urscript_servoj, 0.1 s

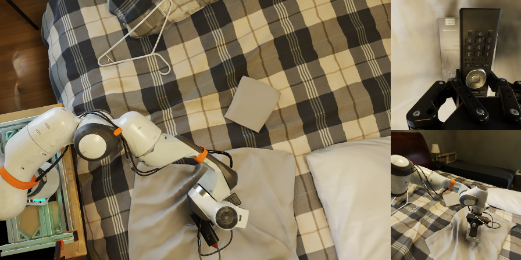R joints -155 -80 117 -85 77 116 -75, 638 -248 71, -1 -1 -100, -33 94 -1, 48. Camera 565 -127 1487, 3 15 -99, 98 -20 0
servoj([-2.7060, -1.3998, 2.0471, -1.4829, 1.3352, 2.0275, -1.3033])
rq_move(116)

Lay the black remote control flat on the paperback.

servoj([-2.7409, -1.4369, 2.0699, -1.4306, 1.3607, 2.0455, -1.3360])
rq_move(62)
